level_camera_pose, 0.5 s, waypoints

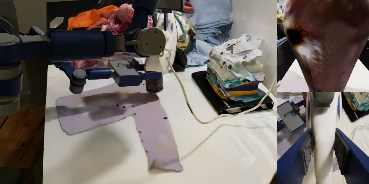R 71 448 1174, 11 91 40, 96 1 -28, 26. L 60 721 1376, 93 14 35, 36 -3 -93, 70. Camera 842, 0 51 86, 100 0 0
R518612544511591540596501472026 L515680594593514535536497407070

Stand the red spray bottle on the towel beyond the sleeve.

R518612544511591540596501472000 L535683587597519516517500401059
